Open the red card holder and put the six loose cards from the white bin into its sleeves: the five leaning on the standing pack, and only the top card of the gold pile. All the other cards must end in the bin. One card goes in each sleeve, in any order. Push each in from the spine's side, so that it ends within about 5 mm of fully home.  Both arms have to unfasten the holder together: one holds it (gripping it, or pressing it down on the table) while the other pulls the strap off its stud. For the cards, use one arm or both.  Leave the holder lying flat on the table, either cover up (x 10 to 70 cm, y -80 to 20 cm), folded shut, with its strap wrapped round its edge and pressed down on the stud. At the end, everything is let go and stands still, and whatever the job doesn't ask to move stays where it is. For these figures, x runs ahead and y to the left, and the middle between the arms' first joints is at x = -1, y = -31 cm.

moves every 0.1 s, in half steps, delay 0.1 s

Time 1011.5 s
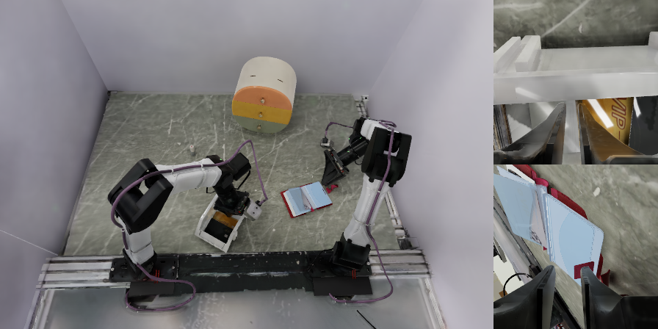C558 R576726371426561471557579522023 L496731339534590471452491413005

hold
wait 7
L500500502500498500508
L498500502500498500508
L498500502500498500506
hold
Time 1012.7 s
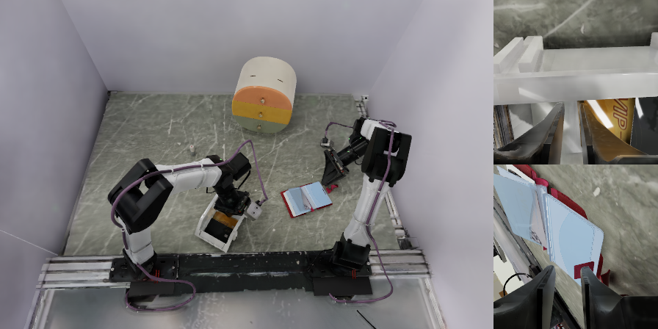C558 R576726371426561471557579522023 L496731340534590472452491413012

hold
hold
L498500498500500500505
L498500498500500500505
hold
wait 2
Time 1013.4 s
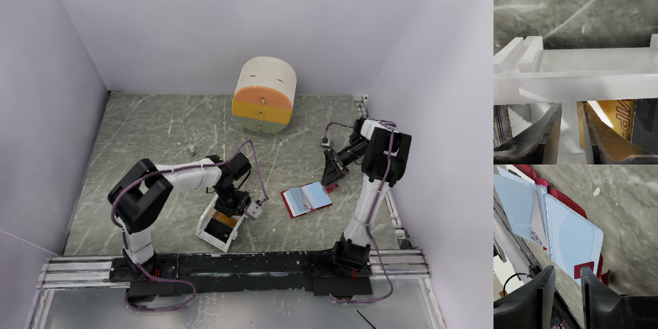C558 R576726371426561471557579522023 L496731340535590472452491413016

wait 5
L498490500
L498482500
L492476489493502507500
L485472478484502514500
L478470469475502519500
L477470464473500520500
L479482465473500518500
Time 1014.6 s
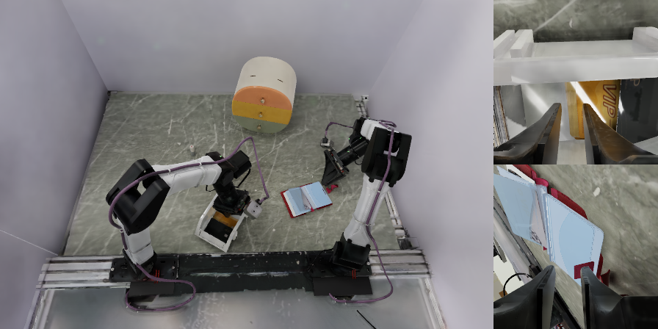C558 R576726371426561471557579522023 L494727338532590469453487413016

L477494460469502520505
L479500461467502519505
L485502465469500518500
L489506466470500514500
L490506470472500512500
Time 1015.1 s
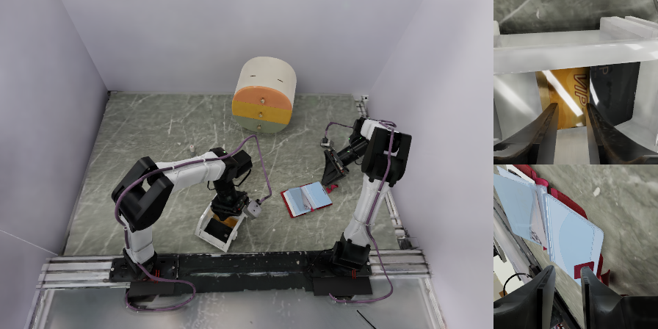C558 R576726371426561471557579522023 L490725334522588459455472415021

L494508473472500510500
L495512475477502507500
L499514480481502503500
L500510484486502502500
L500508484486502502500
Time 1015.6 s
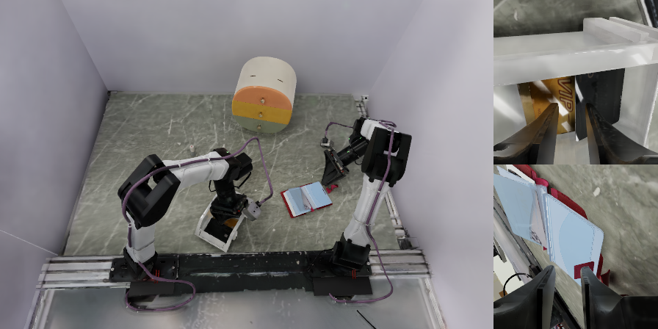C558 R576726371426561471557579522023 L489727331519586453456465417021

L500508486488502502500
L500508484488502502500
L500508484488502502500
L500508486488502502500
L500506488488500502500
L499502492492500501500
L503496496
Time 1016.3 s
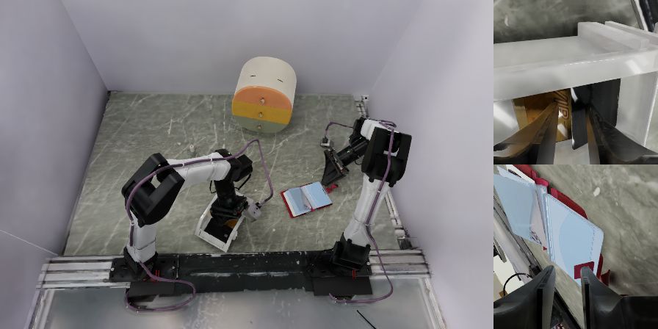C558 R576726371426561471557579522023 L489728330518584449456461419021

L502494498
L502496502
L502498502
L503498505
hold
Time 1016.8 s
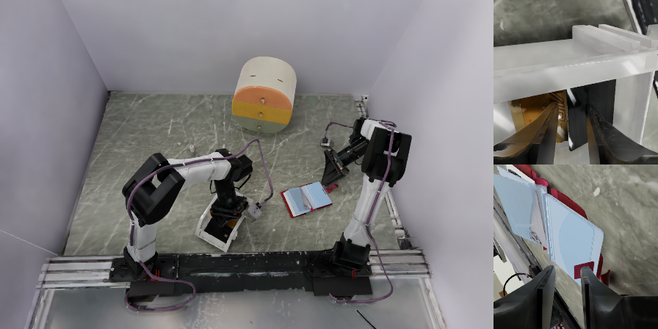C558 R576726371426561471557579522023 L489728329518583448456460420021

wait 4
L496502497
L495502493
L493502491
L492502487
L488500484
L488500482
L490494486
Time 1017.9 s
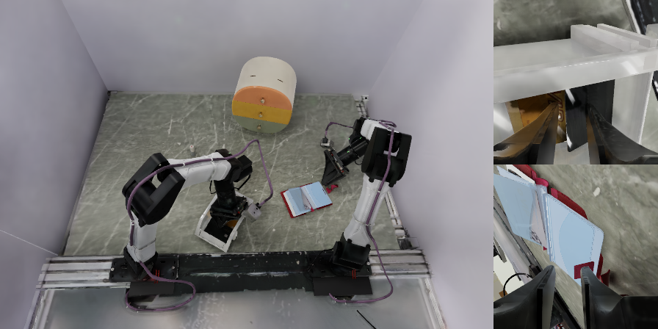C558 R576726371426561471557579522023 L489728329518583447456459420021

L494490489
L494490487
L494488487
L492486487
L492482487
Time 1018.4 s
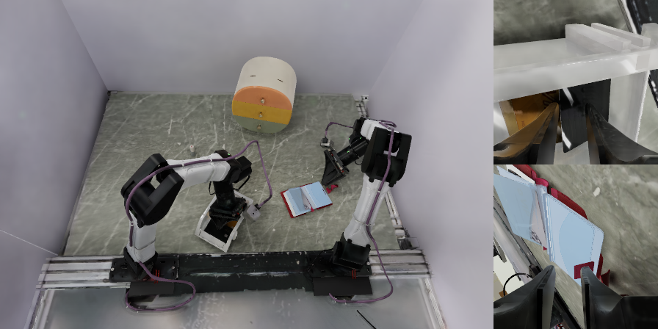C558 R576726371426561471557579522023 L488727328518583448456459420021

L492482487
L490480484
L490484484
L490486484
L490490484
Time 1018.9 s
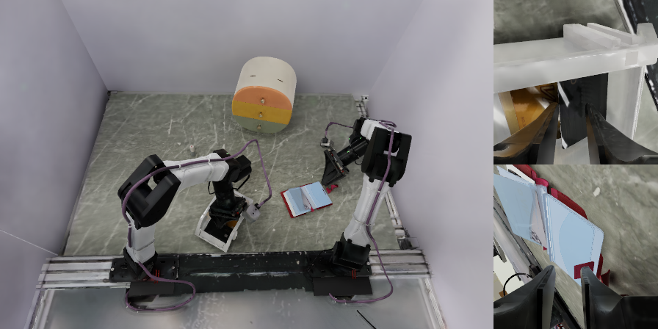C558 R576726371426561471557579522023 L488726328519584449455461420021

L490490484
L490490484
L490490484
L492490487
L493494493
L496498497
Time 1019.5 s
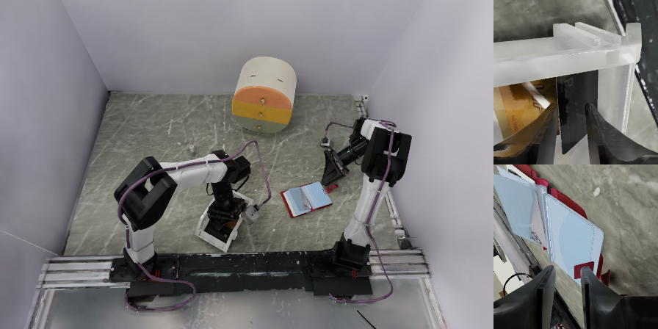C558 R576726371426561471557579522023 L487724326519584449456461419021

hold
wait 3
L497494495
L493488491
L490482486500500500496
L490478484
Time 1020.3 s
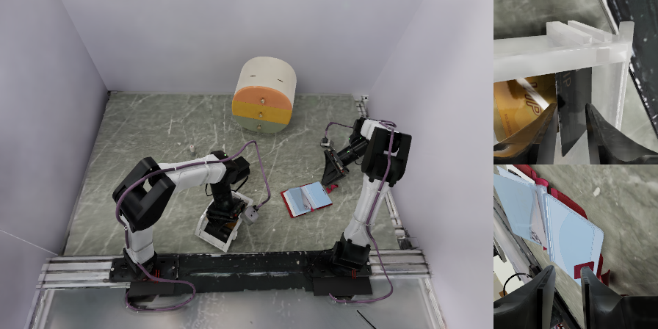C558 R576726371426561471557579522023 L487724325518584448456460420020

L490478482500500500493
L491482480
L494488485
L497494490
L501496494
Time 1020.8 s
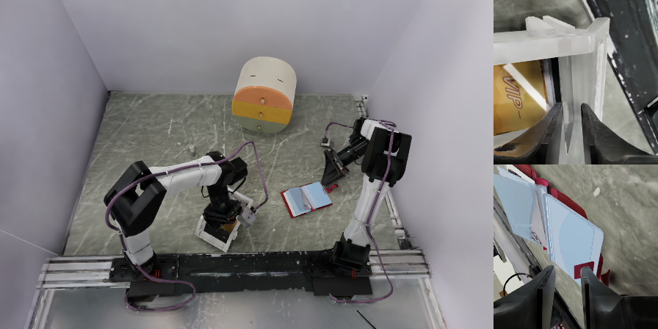C558 R576726371426561471557579522023 L485721323518584449456460419014

hold
hold
hold
hold
hold
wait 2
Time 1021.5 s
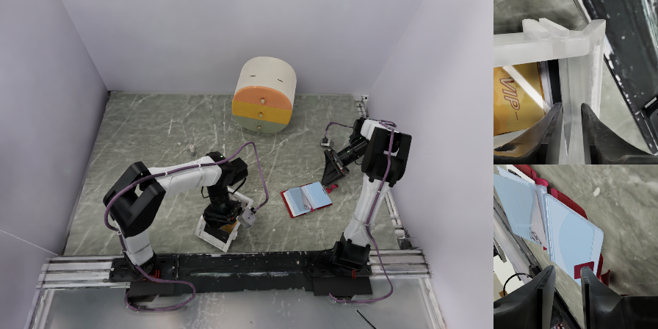C558 R576726371426561471557579522023 L485720322518584448456460419014

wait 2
L501502504496500501493
L503504507493502503493
L503504507493502503495
L507506509
L508506513
L508506513
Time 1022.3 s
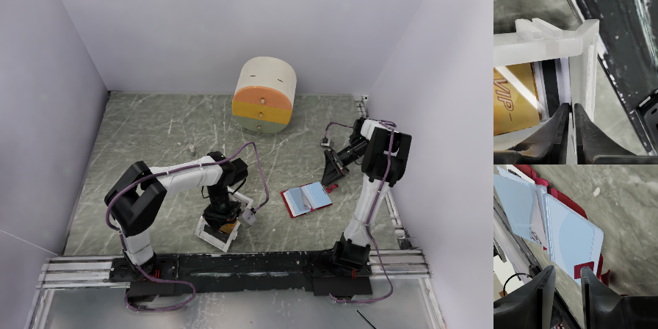C558 R576726371426561471557579522023 L484720321517583447457457420004

L510506514498502500496
L510508514
L506508511
L503506508
L503504508
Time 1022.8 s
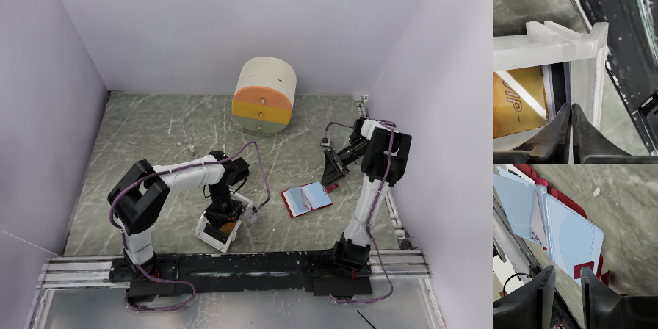C558 R576726371426561471557579522023 L485720322517582446457457421000

L503504508
L501502506
L501502506
L501500504
L501500504
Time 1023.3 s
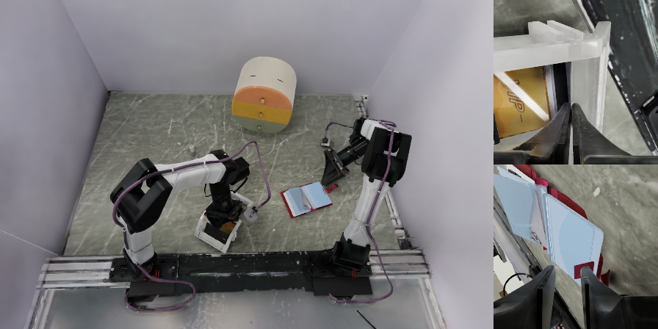C558 R576726371426561471557579522023 L485721323516582445456456421001

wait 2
L505486507507500497500
L509472509509500495500
L510444512518500490500
L508420511524500489500
L503406510530500486500
L500402512535498485500
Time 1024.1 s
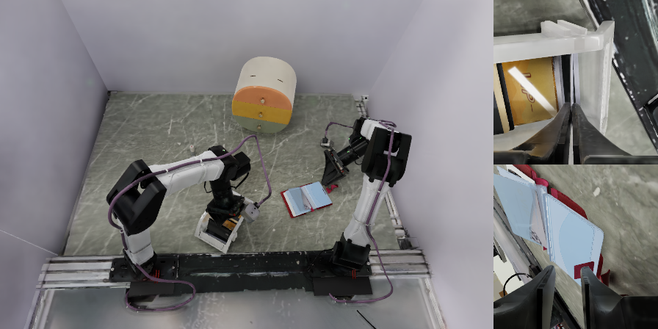C558 R576726371426561471557579522023 L488713326522585452453466418001

L498418514538498485500
L499436518542496486500
L503448525547496484500
L507452533551496481500
L529462538550500477500
